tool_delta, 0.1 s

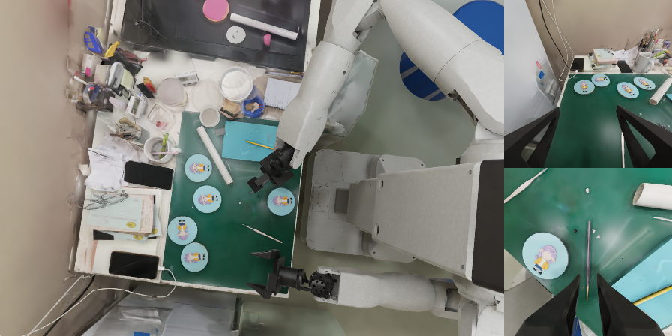R 70 1169 41, -15 96 -22, -61 9 79, 27. L 4 1062 -247, -94 32 12, 13 -1 99, 89. Camera 1214, 0 100 6, 100 0 0

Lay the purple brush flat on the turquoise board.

R500500500500500500499
